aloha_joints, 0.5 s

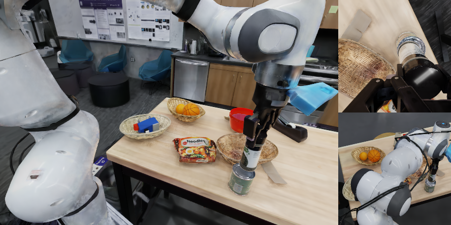R joints -47 -16 4 -132 2 117 -113, 346 -311 196, 0 -1 -100, -94 34 0, 50. Camera -109 -322 497, 73 48 -49, 56 -83 2
[-0.812, -0.278, 0.072, -2.312, 0.031, 2.050, -1.981, 0.56]

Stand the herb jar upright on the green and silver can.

[-0.813, -0.253, 0.067, -2.323, 0.041, 2.068, -1.993, 0.10]
